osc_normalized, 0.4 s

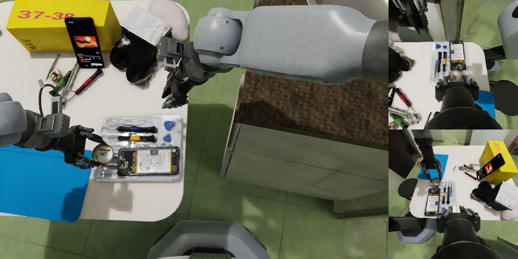R 461 119 120, -2 47 -88, 100 4 0, 29. L 336 285 60, 0 -37 -93, -100 -2 1, 56. Camera 149 3 850, 31 5 -95, 3 -100 -4

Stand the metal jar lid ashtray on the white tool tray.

[-0.008, 0.030, -0.054, 0.000, 0.000, 0.000, 0.38, 0.009, 0.009, -0.057, 0.000, 0.000, 0.000, 0.67]
